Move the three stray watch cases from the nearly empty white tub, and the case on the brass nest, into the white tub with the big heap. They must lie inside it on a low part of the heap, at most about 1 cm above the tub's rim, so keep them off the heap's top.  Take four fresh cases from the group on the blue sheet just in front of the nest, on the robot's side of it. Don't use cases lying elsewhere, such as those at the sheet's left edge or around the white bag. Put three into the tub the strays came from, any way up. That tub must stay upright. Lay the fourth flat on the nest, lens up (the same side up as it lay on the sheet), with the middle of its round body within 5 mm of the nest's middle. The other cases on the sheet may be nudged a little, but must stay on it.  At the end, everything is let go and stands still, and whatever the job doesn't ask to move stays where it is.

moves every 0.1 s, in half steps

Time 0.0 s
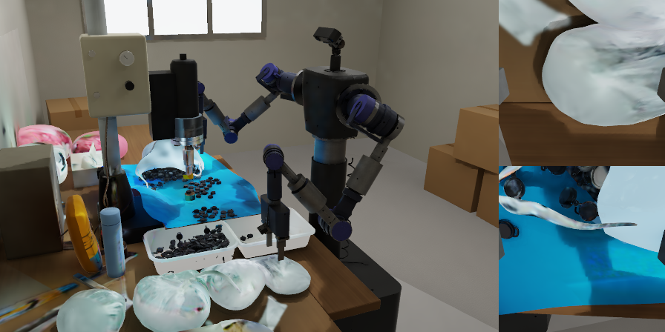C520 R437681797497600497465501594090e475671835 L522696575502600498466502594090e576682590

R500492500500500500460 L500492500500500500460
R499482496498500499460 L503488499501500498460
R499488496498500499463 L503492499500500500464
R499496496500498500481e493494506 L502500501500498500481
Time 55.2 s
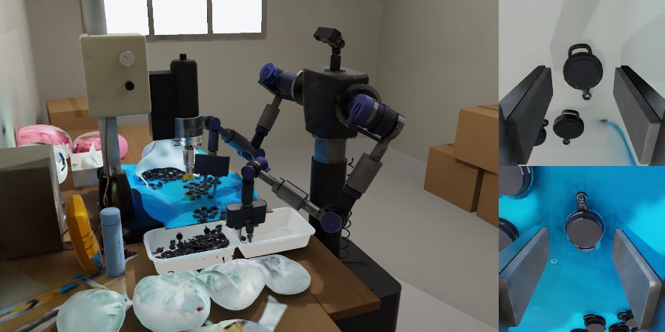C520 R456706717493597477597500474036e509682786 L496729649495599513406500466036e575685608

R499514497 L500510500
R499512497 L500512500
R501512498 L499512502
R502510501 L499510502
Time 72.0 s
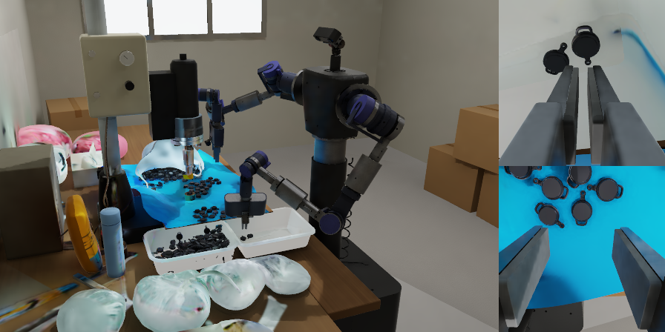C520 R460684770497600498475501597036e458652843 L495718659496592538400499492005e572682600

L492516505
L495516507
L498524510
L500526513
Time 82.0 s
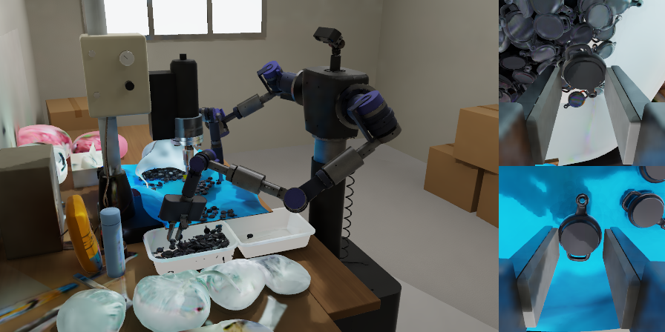C520 R469701745510599495493506600025e465663826 L431706614466594506418474449025e539656594

R591500344485530499490e542538379
R605492340482530496490e552534374
R617480345481530493490e562528378
R621470355482530491490e569522382
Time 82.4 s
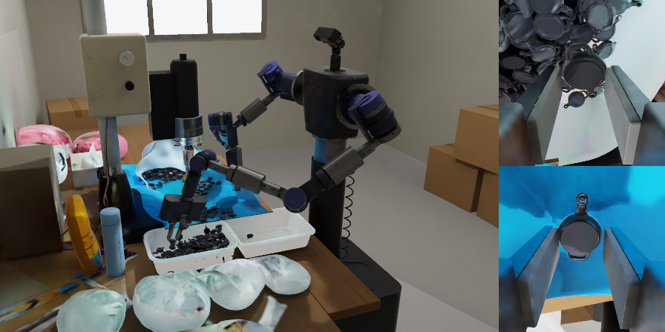C520 R491699713510597480518518597025e475670801 L431706614466594506418474449025e539656594

R619464373484528490490e571514394
R610462391486524491490e567508410
R594464413486520491490e558504428
R571470439490516492490e546502451
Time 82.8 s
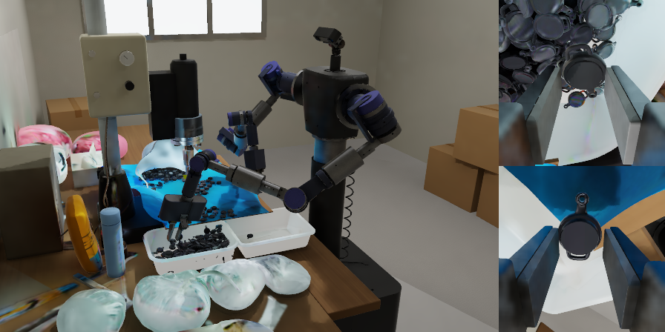C520 R512691691512594468537526589025e488672783 L431706614466594506418474449025e539656594

R545482463495508496490e529500468
R518492485e511500487
R503498497
hold
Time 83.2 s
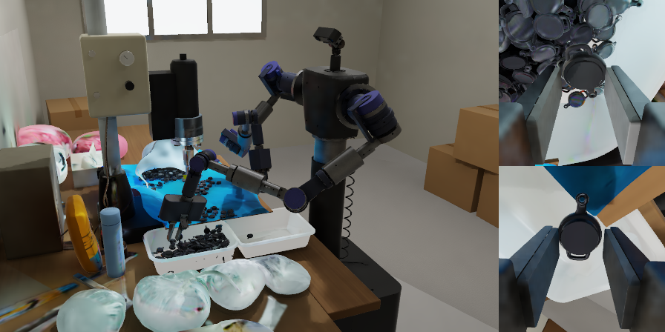C520 R517690688513593466539527588025e492672779 L431706614466594506418474449025e539656594

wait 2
R503506486499502497490e504502499
R512522451496508494490e521506490
R522546412493514491490e537508481
R530566388490516488490e549510475
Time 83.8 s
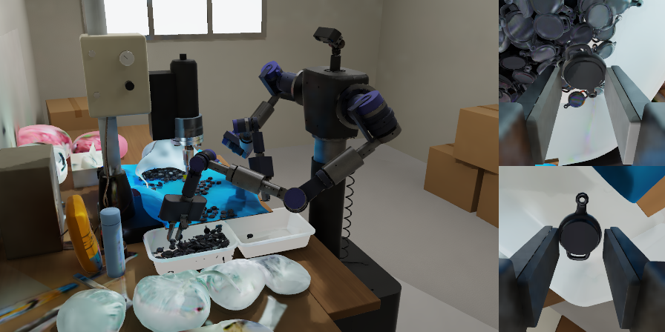C520 R519697674515591461547528584025e497673776 L431706614466594506418474449025e539656594

R536582377489518490490e560510471
R538588384492518493490e563508468
R535582404491514497490e557504472
R528566429492510499490e545504480
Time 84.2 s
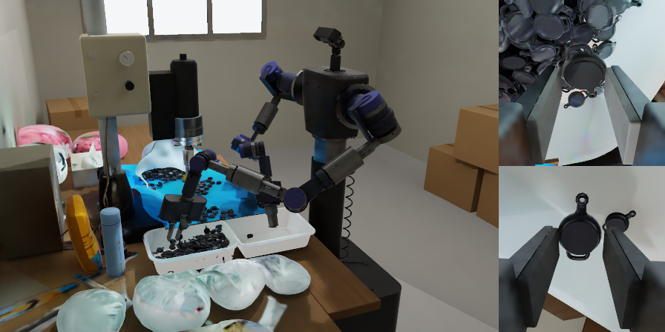C520 R526714652514587453558531575025e508674771 L431706614466594506418474449025e539656594

R519542460496506499490e530500488
R509518486e513500494
R501504496
hold
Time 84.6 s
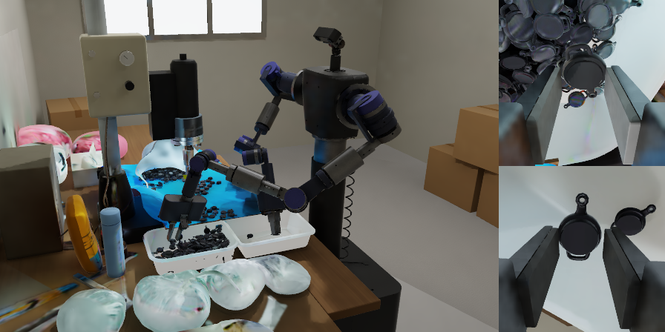C520 R527718648513587452559532574025e511675770 L431706614466594506418474449025e539656594

hold
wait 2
R500508500 L500508500
R500516500 L500516500
R500516500 L502524501
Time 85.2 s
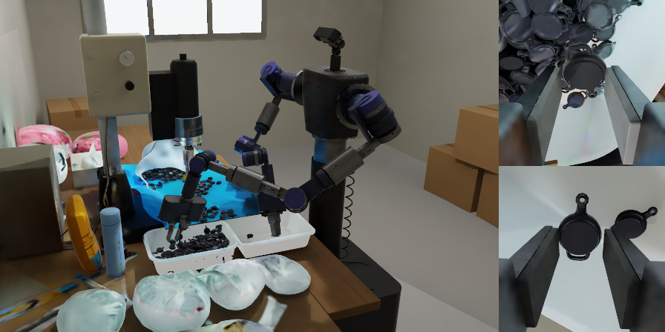C520 R528720648513587452559532574025e511675770 L430707614466594506418474449025e539657594

R499514502e482496502 L502528501
R500512500e478496503 L500530500
R498510499 L500526500
R500512500 L502526501
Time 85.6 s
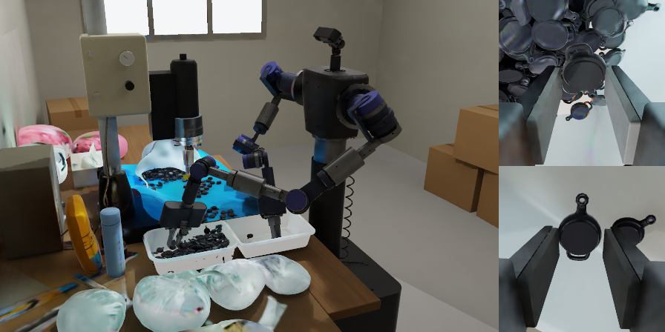C520 R528723648513587452559532574025e509675771 L430713614466594506418474449025e541658594

R500512500 L500528500
R500512500e483496500 L500528500
R500512500e478494501 L501524498
R497510501 L500524500
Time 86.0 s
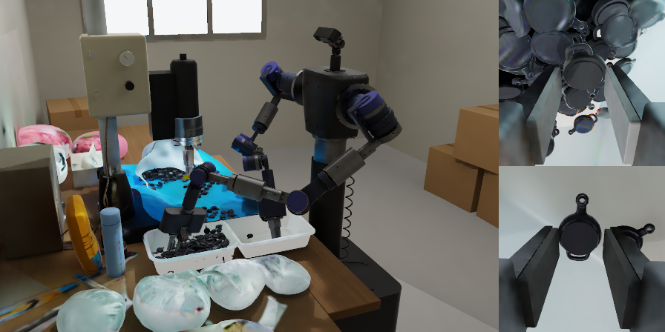C520 R528725648513587452559532574025e507674771 L430718614466594506418474449025e542660595

R497504501500500500514 L502514501500500500514
R500502500500500500511 L502504501500500500511
hold
hold
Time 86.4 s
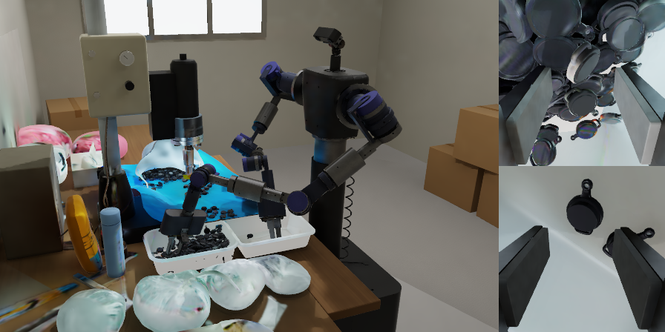C520 R528726648513587452559532574036e507674771 L430720614466594506418474449037e542660595

hold
hold
R500488500 L500488500
R500476500 L500476500
R500484500 L500484500
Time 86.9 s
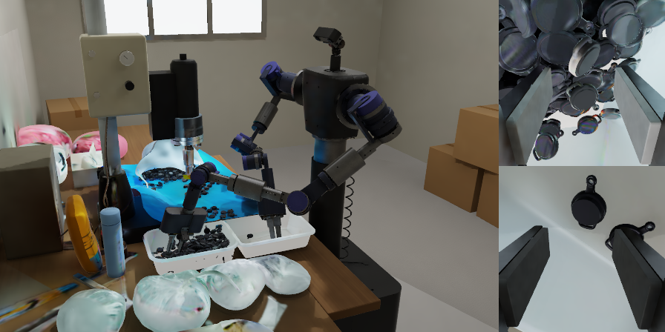C520 R527723648513587452559532574036e506674771 L431718615466594506418474450037e542660595

R500496500e482492498 L500488500
Re480490497 L500484500
R496492499 L500478500
R500486500 L500474500
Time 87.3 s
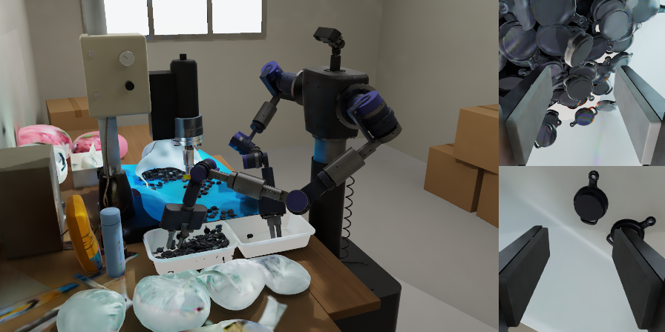C520 R528723648513587452559532574036e504673771 L431715614466594506418474450037e541659595

R500484500 L500472500
R500484500 L498470499
R500484500e481488493 L498472499
R500484500e479486492 L500472500
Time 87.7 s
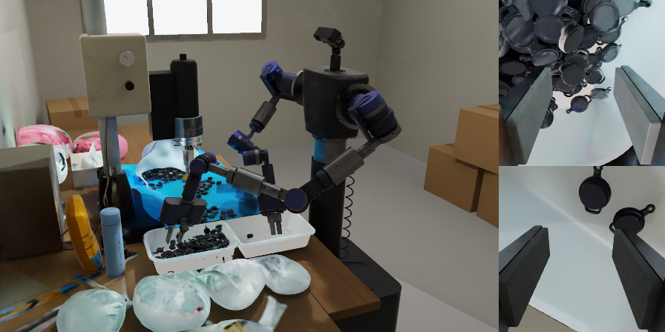C520 R528719648513587452560532574036e502671770 L431709614466594506418474450037e540657594

R498488499 L500482500
L500494500
hold
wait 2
R495496502500504500500e502502501
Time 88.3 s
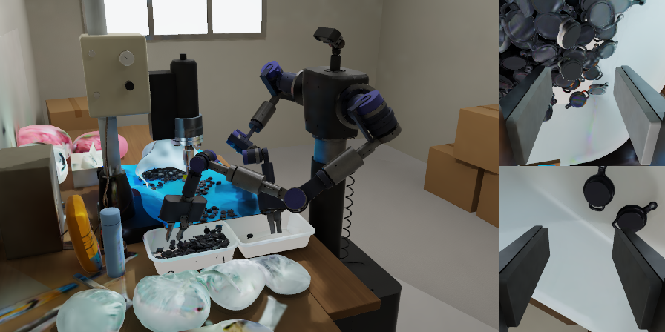C520 R527717648513587452560532573036e501671770 L431706614466594506418474450037e539657594

R481482506501512498500e506508507
R458466515500522494500e512516515
R434454529499534491500e518524528
R403448545498546489500e520530537
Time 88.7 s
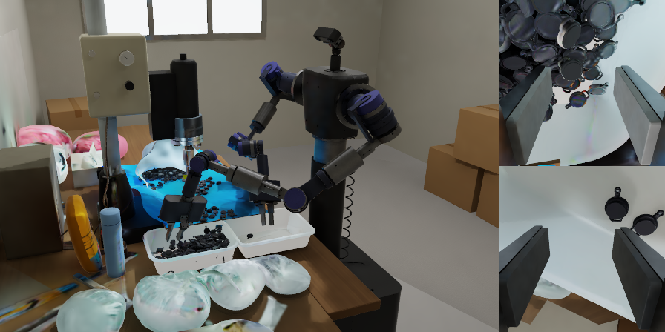C520 R516709652507586449575529559036e503674773 L431706614466594506418474450037e539657594

R377446563498556489500e523532541
R349456594502568488500e526532546
R334466622503576486500e527532548
R327478652505580485500e528530551
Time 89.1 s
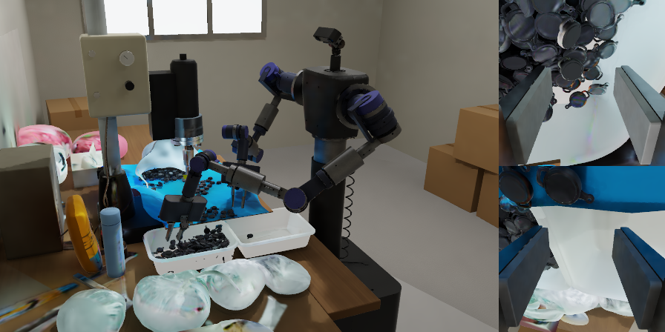C520 R488700670491586450596521520036e508680782 L431706614466594506418474450037e539657594

R335492678507582486500e526528550
R357500688507582488500e525524549
R384506690509576488500e522520544
R415508667509562488500e517514536
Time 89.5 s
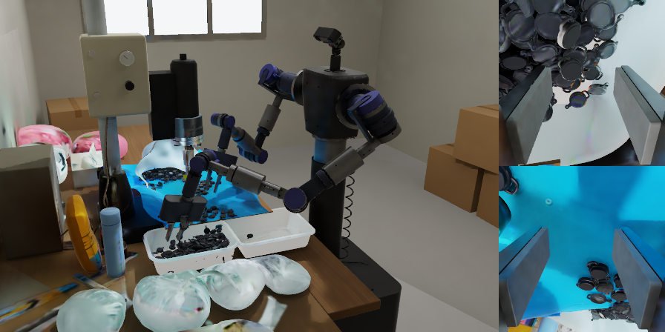C520 R457699709474590466592512462036e513685792 L431706614466594506418474450037e539657594

R446506629505546491500e513510528
R472506577503528497500e508506518
R490504528501510498500e504502508
R499502504
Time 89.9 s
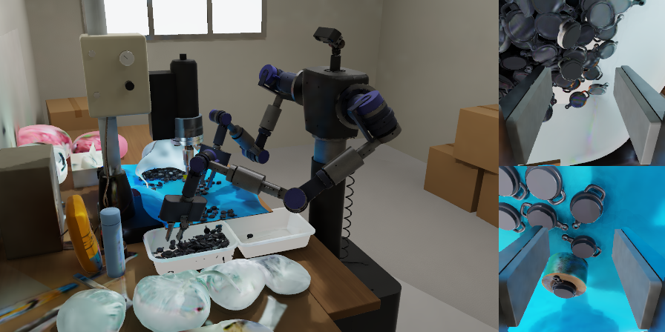C520 R449700728470592475581510442036e515686796 L431706614466594506418474450037e539657594

R500500500
hold
hold
R499504497503500491471
R497508497509500482471
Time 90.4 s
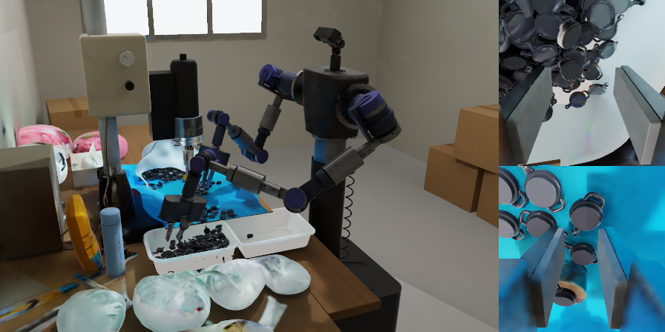C520 R449701728475594477581507442013e514685793 L431706614466594506418474450037e539657594

R495504496508500479489e493474438
R495504496508500479500e503472433
R496514492502502488500
R495522490
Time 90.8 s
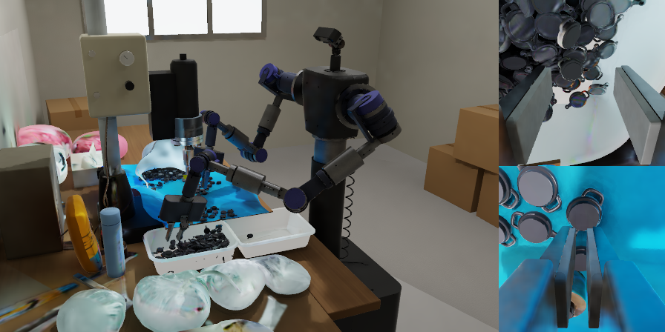C520 R448703727485597480582501443006e513681784 L431706614466594506418474450037e539657594

R499520497e527498484
R499514497e528496476
R498514493
R499512497
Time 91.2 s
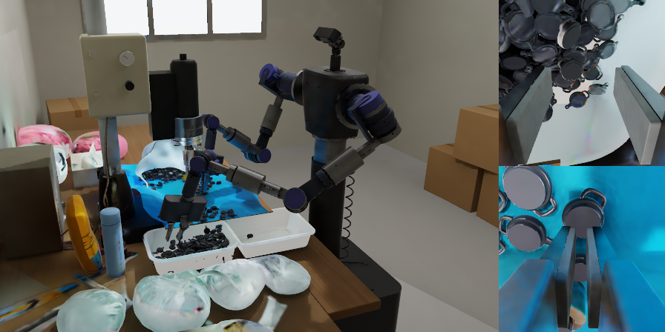C520 R448707726486597480582500443006e517681782 L431706614466594506418474450037e539657594

R500510500
R511506498
R520504497e526498486
R525502496e529498485
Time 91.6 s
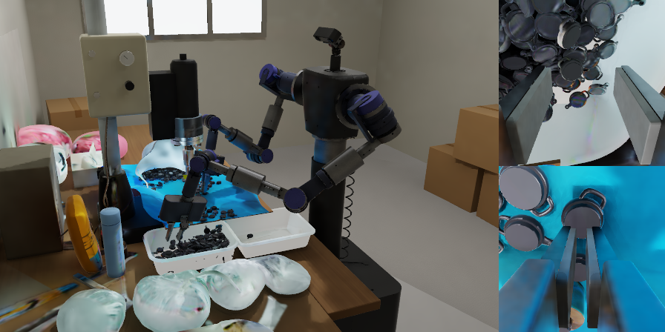C520 R448707726483597480582502442006e519681781 L431706614466594506418474450037e539657594

R527502497
R500500500500500500500
R500500500500500500500
R502504501
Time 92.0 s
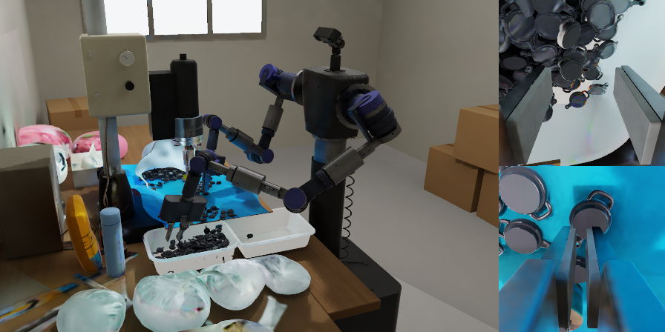C520 R449707726484597480581502442006e520682781 L431706614466594506418474450037e539657594

hold
hold
hold
hold
R509500499
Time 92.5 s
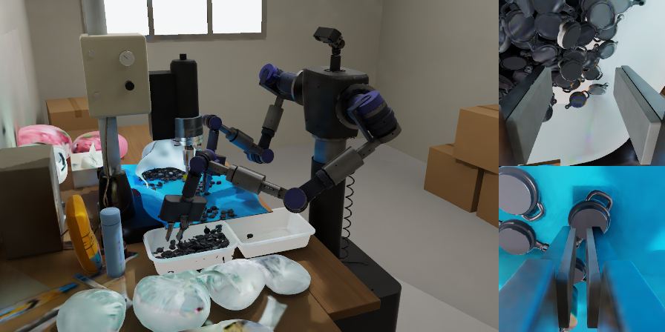C520 R450707726484597480582501442006e520682781 L431706614466594506418474450037e539657594

R518500498
R520502497501500498500
R518502496
R516502497
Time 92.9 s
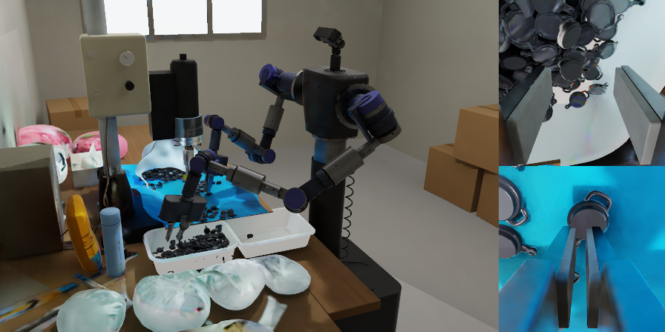C520 R453707725484597480582501442006e522682781 L431706614466594506418474450037e539657594

R509494499
R504486501
R505480508501500498530
R508478514501500498530
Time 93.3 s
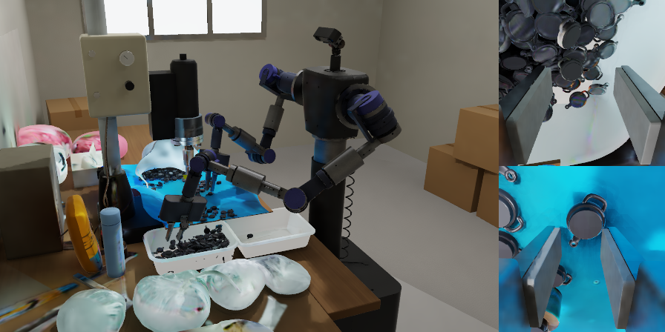C520 R455705726486597481582500442023e522682780 L431706614466594506418474450037e539657594

R510478514500500500513
R509486512
R504494506
hold
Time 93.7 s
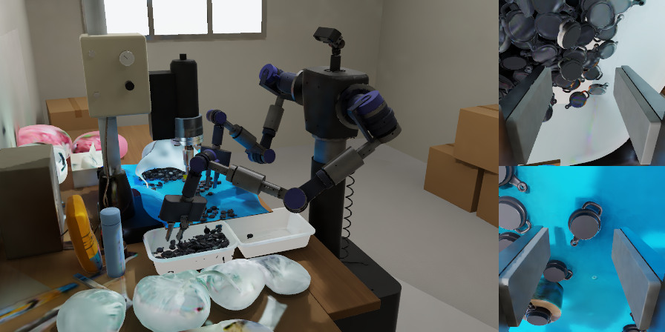C520 R456702728486597480582500442036e522681780 L431706614466594506418474450037e539657594

hold
hold
L507502509e504506499
L529504532505504498500e515516501
L557504559508510495500e527528501
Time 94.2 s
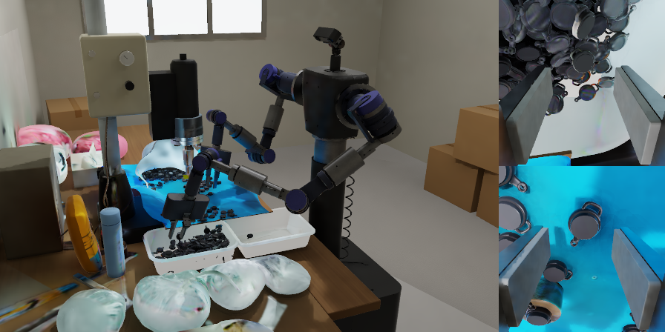C520 R456702728486597480582500442036e522681780 L433706617467594508417475450037e540658594

L587508581510516491500e537540503
L616508596512520490500e550546503
L636504601513520488500e556550504
L652500598514522486500e562550506
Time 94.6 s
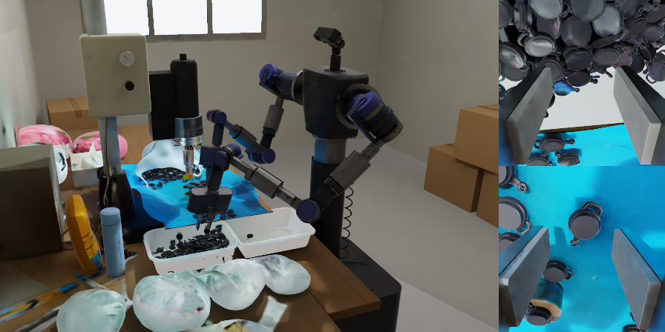C520 R456702728486597480582500442036e522681780 L460706639477595521409487462037e552668594

L659494588513524488500e564548506
L658488575510524489500e564544506
L649486563509522488500e559538507
L630486547507520492500e551530506
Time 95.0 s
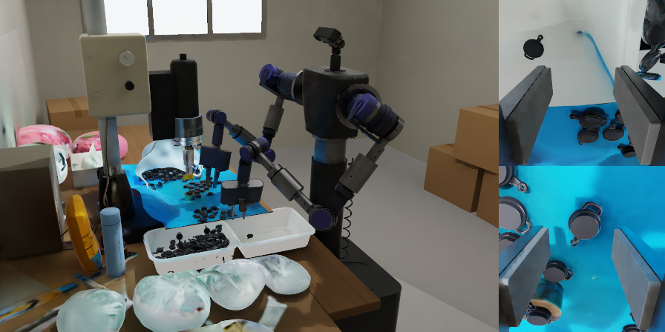C520 R456702728486597480582500442036e522681780 L493703654489594531403497477037e564677596

L600488530507516494500e542522502
L560494516504508495500e525512501
L521498506e510504502
hold
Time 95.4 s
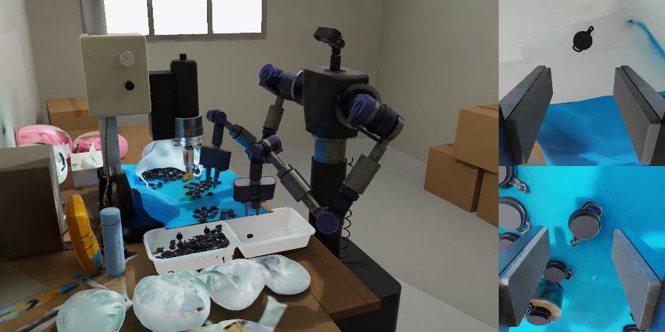C520 R456702728486597480582500442036e522681780 L503702658494594534402500483037e569680596

hold
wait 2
L496526511e511506504
L492586533e534518512
L495630547e551524519
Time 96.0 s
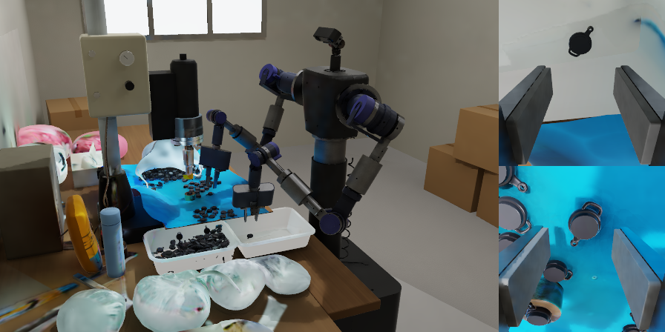C520 R456702728486597480582500442036e522681780 L502714662493594534402499482037e572682598

L501610537e541520517
L505552517e521510508
L503512503
hold
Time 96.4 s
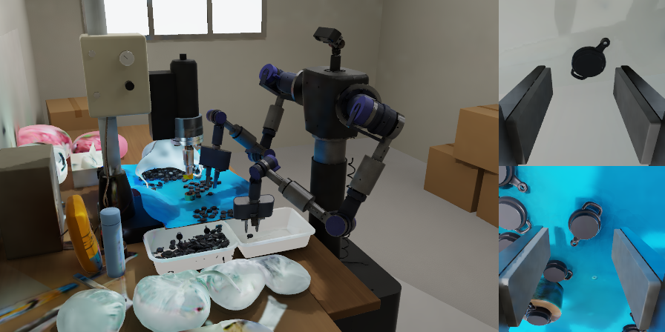C520 R456702728486597480582500442036e522681780 L503725666494594534402501482037e577684600

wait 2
R499508497 L495506502
R496516492 L492514505
R496522492 L495520507
R496524494 L498522510
